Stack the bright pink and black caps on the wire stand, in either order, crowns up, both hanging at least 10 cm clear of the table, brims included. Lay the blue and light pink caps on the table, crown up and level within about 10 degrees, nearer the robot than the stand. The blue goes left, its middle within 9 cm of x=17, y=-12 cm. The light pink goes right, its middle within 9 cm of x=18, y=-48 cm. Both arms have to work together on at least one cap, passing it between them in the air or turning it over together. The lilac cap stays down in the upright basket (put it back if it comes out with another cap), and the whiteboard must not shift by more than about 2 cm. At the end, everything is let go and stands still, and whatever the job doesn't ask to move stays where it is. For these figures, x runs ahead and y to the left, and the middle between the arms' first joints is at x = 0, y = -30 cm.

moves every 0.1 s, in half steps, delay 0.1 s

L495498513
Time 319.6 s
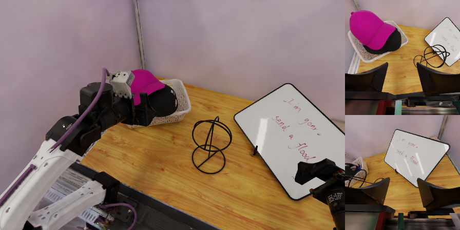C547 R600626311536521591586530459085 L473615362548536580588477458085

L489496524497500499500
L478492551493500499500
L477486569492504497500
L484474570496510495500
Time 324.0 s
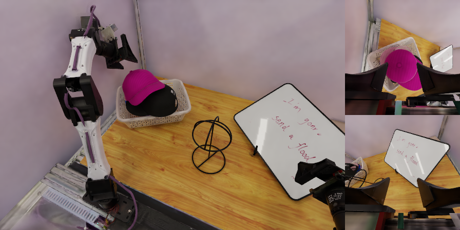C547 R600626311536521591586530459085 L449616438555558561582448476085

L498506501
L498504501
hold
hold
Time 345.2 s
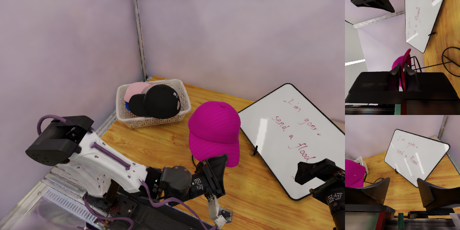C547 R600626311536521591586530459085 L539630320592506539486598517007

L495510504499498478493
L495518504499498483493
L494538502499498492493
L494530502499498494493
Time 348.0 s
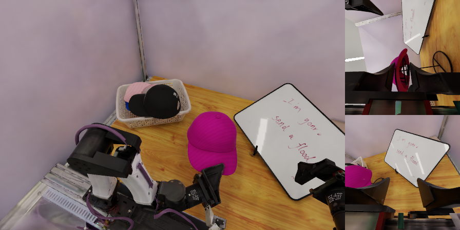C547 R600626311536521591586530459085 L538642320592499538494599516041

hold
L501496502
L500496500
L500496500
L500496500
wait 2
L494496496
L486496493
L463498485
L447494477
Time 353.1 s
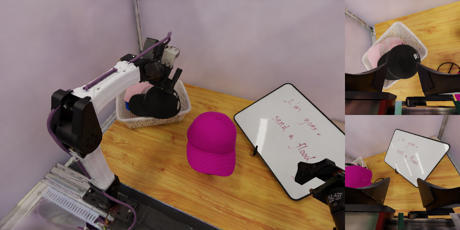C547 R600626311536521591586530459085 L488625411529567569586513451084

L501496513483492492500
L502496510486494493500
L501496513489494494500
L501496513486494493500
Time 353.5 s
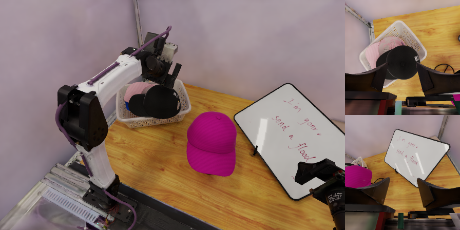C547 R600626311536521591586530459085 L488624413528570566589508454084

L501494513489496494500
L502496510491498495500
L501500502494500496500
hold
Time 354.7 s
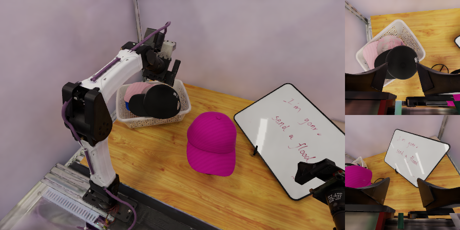C547 R600626311536521591586530459085 L488624414529572563590502456084

L501512497
L500524496499500503500
L500540496
L499552494
L500544496
L502530499
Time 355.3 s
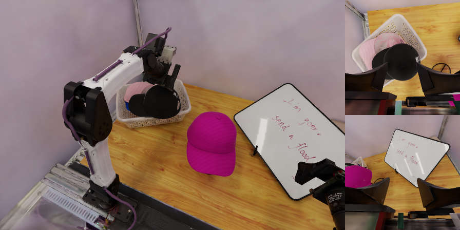C547 R600626311536521591586530459085 L487632413527576559590502456084

L503512503510500498500
L503510501510500498500
L501510497508500499500
L498504496508500499500
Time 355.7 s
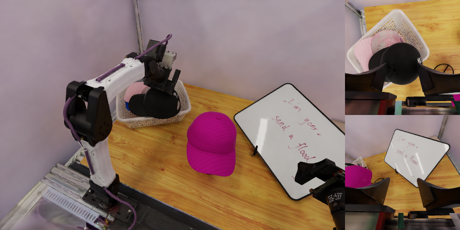C547 R600626311536521591586530459085 L488636414528575560590502456084

L498504496508500499500
L498506494506500499500
L499506494506500499500
L499502492504500500460
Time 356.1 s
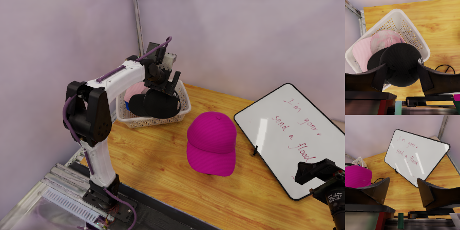C547 R600626311536521591586530459085 L488637414528574561590502456084

L497500493504500500460
L497496493504500500460
L497496493504500500460
L497496493504500500460
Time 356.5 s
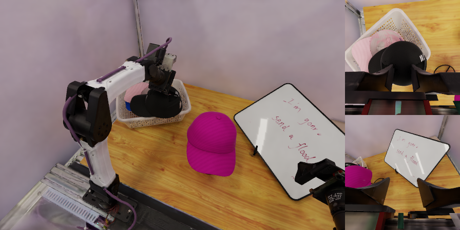C547 R600626311536521591586530459085 L488638414528574561590502456033

L497496493504500500467
L496496495503500501467
L497496499503500501467
hold
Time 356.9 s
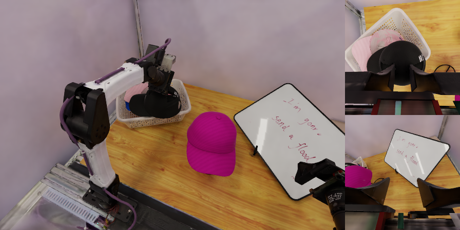C547 R600626311536521591586530459085 L488637413528573562590502456033

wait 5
L501486502
L501474502
L500442500
L500410500
L507380495504504498490
L512380486502506499490
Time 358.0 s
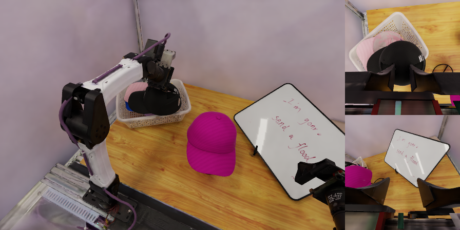C547 R600626311536521591586530459085 L488626414529570565590502456033

L526404458496516500490
L540428437492526501490
L562446417492538501490
L577446401493546499490
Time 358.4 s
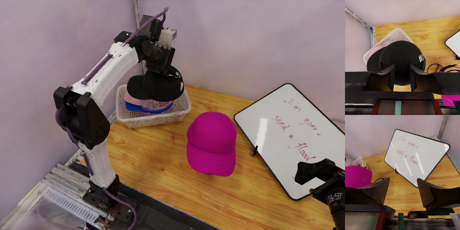C547 R600626311536521591586530459085 L491608409535567565587503450033

L585436394497550493490
L585418389502554488490
L584410386505554487490
L583410384505554487490
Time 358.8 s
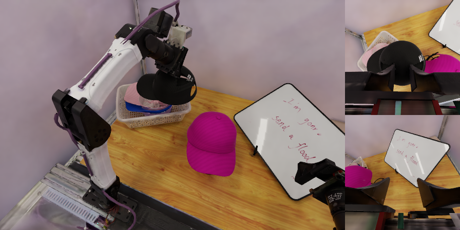C547 R600626311536521591586530459085 L504599396551565556573502431033

L579430390502550490490
L572452399499546494490
L563474414497540497490
L563496419494536501490
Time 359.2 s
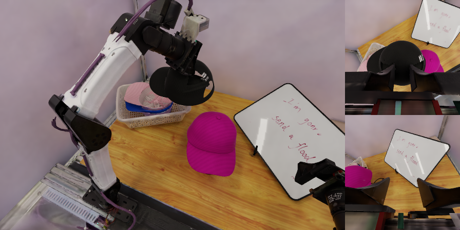C547 R600626311536521591586530459085 L515588381566560546556502417033

L567506419492536501490
L573514421492536501490
L554512444492526501490
L551512452494522501490
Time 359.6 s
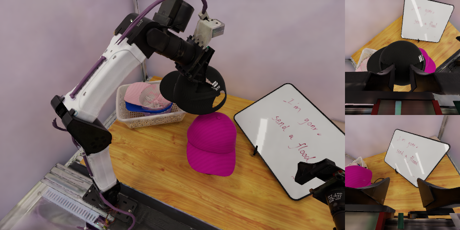C547 R600626311536521591586530459085 L523588369572560535543501410033

L547514458494520502490
L550516455494520502490
L547516458494520502490
L542516467494516502490
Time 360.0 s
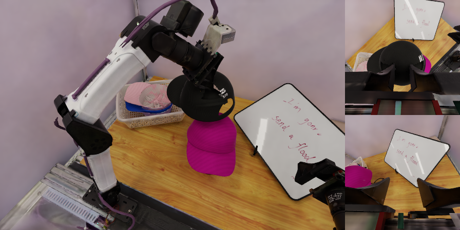C547 R600626311536521591586530459085 L527589364574561529537500407033

L536514473494514501490
L531512482494512501490
L530512483494512501490
L530514483494512501490
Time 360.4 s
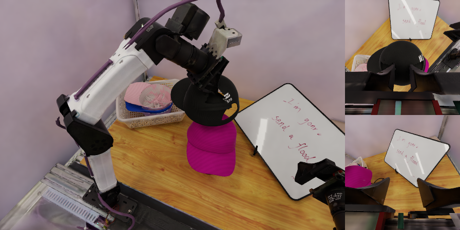C547 R600626311536521591586530459085 L530589361574562526533500406033

L533512479494512501490
L534510477494514501490
L534510477494514501490
L530510483496512500490
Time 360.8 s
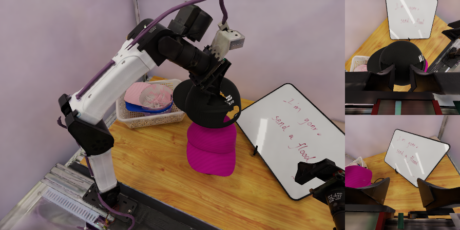C547 R600626311536521591586530459085 L531590359575562524531500405033

L524506485496510500490
L520504487496508500490
L519504489496508500490
L519504489496508500490
L519504489496506500490
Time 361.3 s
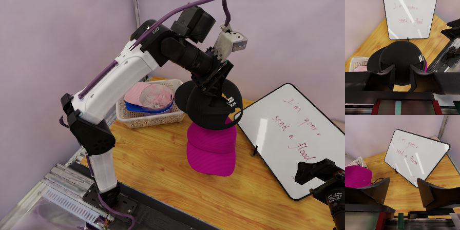C547 R600626311536521591586530459085 L533591358575562522529499404033

L516504491496506500490
L509504492
L502502495
hold
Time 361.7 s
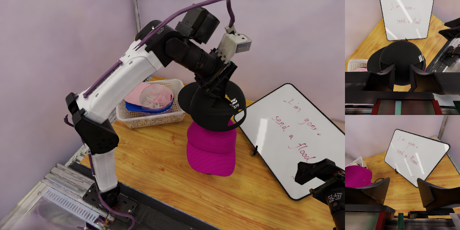C547 R600626311536521591586530459085 L535591357575563519526498404033

hold
hold
hold
L499518498
L498538496499500503490
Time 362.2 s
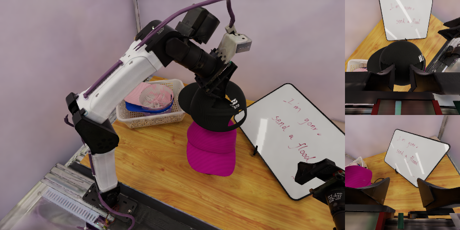C547 R600626311536521591586530459085 L535592357575563519526497404033

L498564496
L501562497502500499490
L506546499506498493490
L511526504509498490490
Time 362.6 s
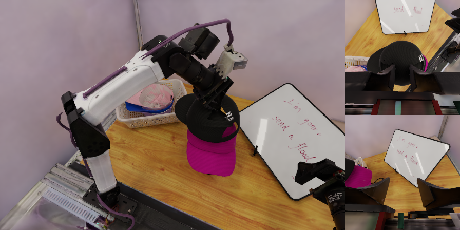C547 R600626311536521591586530459085 L533606355570569515526495404033

L512516508510498487490
L509514511510498487490
L507514510509496490490
L505504511507496491490
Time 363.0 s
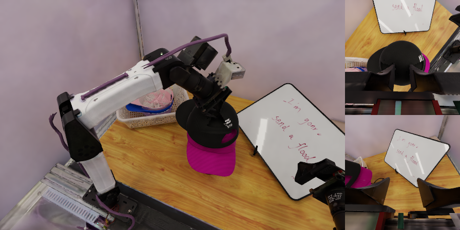C547 R600626311536521591586530459085 L534610355573567516525496403033

L504510509507496495490
L504516509505496496490
L501520508
L498526505
